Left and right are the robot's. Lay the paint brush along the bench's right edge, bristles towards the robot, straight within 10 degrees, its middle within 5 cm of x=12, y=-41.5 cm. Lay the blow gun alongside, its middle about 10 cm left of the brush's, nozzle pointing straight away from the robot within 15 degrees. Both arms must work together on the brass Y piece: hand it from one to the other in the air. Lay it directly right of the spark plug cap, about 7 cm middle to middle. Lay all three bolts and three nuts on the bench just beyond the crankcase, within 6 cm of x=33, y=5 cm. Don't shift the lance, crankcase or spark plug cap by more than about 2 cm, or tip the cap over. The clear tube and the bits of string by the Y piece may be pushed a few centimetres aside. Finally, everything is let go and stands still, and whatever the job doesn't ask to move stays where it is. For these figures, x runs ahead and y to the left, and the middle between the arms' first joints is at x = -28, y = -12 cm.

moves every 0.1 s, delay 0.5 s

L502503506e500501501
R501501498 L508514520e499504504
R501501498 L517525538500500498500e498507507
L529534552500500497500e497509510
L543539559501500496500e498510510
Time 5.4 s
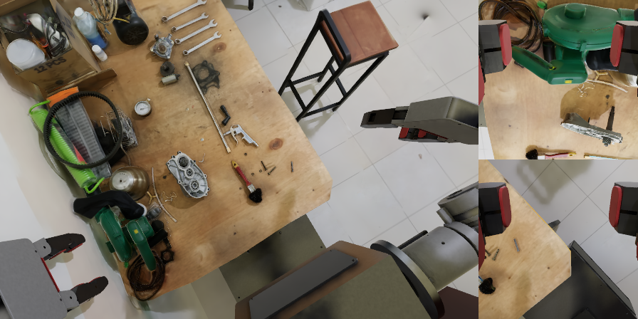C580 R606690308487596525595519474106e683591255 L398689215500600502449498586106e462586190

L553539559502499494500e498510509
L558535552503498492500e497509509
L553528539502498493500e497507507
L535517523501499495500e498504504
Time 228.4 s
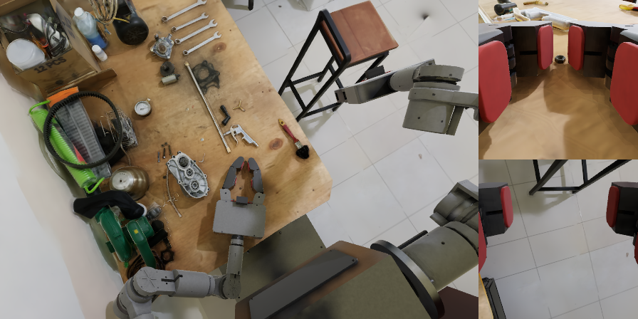C580 R597708347514592537594476525106e638579276 L506759296512525596599505487019e435697199

L500501500500500500495
L500501500500500500496
L500500500
hold
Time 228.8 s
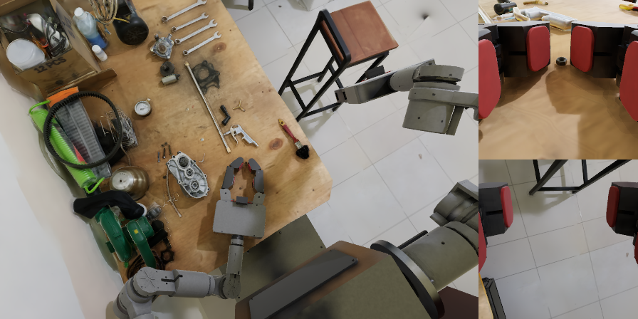C580 R597708347514592537594476525106e638579276 L507759296512525596599504486011e435698199

L500500500500500500507
hold
hold
hold
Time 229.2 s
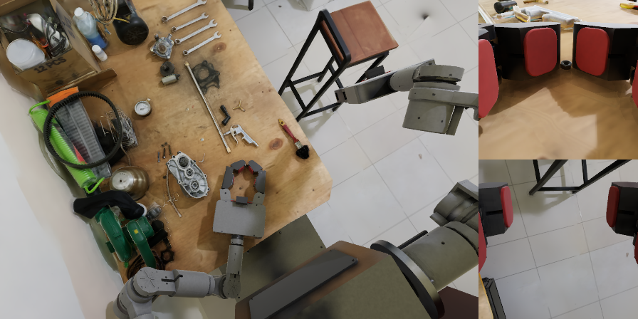C580 R597708347514592537594476525106e638579276 L506760296512525596599505487002e435698199

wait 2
L500499500
L500497500
L500494500
L500491500
L500484500
L499477500
L499469501
L499463501
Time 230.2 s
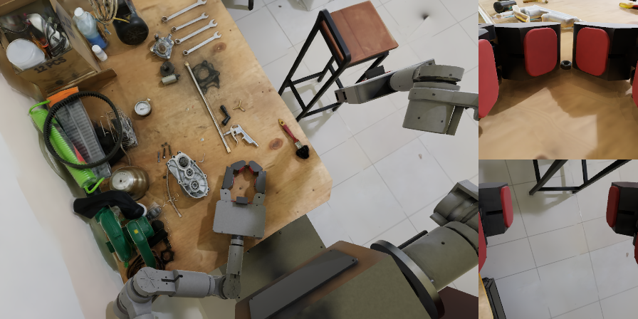C580 R597708347514592537594476525106e638579276 L507759295512526596599505486002e434697200

L499478501
L499495500
hold
hold
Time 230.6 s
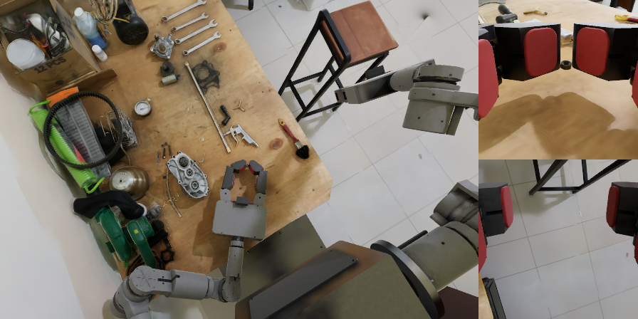C580 R597708347514592537594476525106e638579276 L506750295512526596599505486002e433694201

hold
L502500502e501498502
L505500506499502502500e500492506
L509501511498505503500e497482510
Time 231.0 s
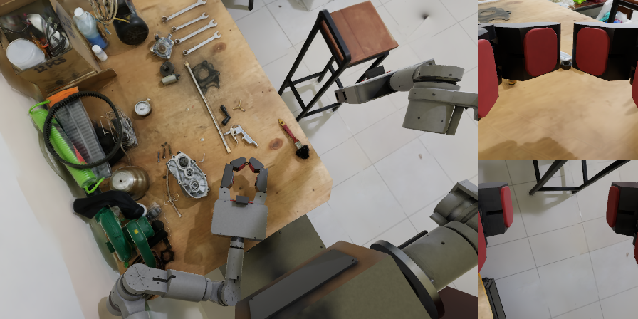C580 R597708347514592537594476525106e638579276 L506744295512525596599505486002e431691203

L512502516498507504500e496473515
L513503519497509506500e496464517
L512503520496510507500e496456518
L507503521495509508500e498449518
L502503521493509509500e500442516
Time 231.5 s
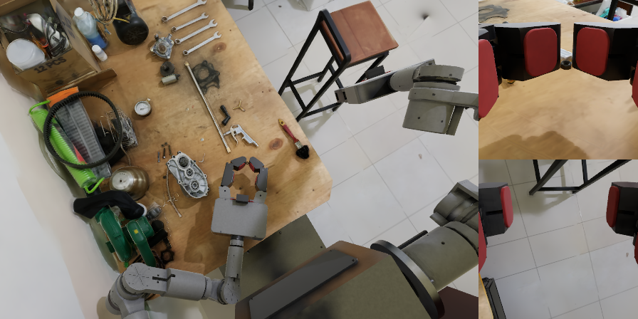C580 R597708347514592537594476525106e638579276 L507745298514527595598507483002e431686205

L496502520492508509500e502437512
L489499518492506509500e506435507
L484496515491505510500e509434502
L478492513491503510500e511434496
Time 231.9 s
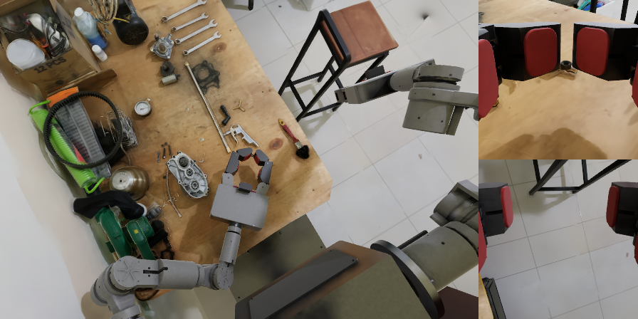C580 R597708347514592537594476525106e638579276 L513746306524535591594515469002e430669212

L474488509491501508500e515436491
L472484506492500507500e517440487
L473481503493499507500e518446483
L475479501493498506500e519452481
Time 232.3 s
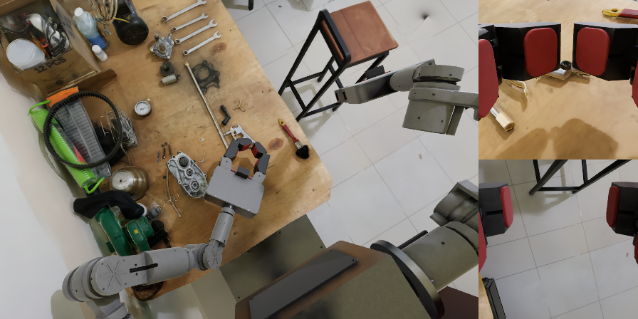C580 R597708347514592537594476525106e638579276 L509747313527550582588523457002e432643215

L477477499494497504500e518458480
L482479497495497503500e516466481
L486482497496498502500e514474484
L491486497497498501500e511481487
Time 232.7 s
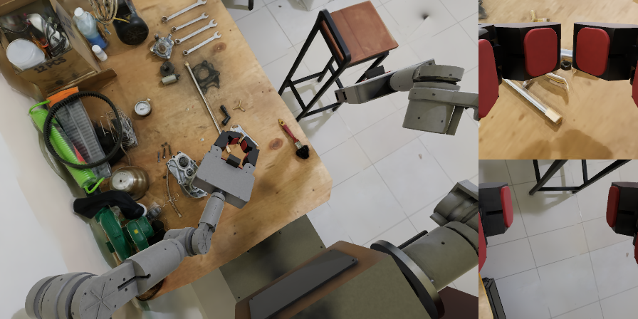C580 R597708347514592537594476525106e638579276 L498741316521562575585527454002e438618210

L495492498e506490493
L498497499e502496497
hold
hold
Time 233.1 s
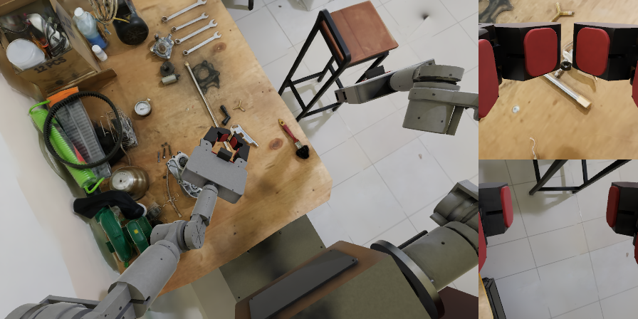C580 R597708347514592537594476525106e638579276 L490733315515569570585527455002e445604204

hold
hold
L494503502499498500500e501501501
L478513506496494499500e502505504
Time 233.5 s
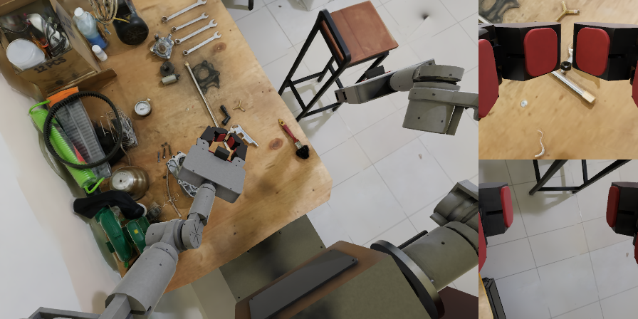C580 R597708347514592537594476525106e638579276 L489731315514570570586527456002e447600201

L459525510492488497500e502510508
L444533511490484496500e502514512
L434535510489480494500e502518514
L431535508489478493500e502521515
L434530506490479493500e500523516
L440524503491481493500e501524515
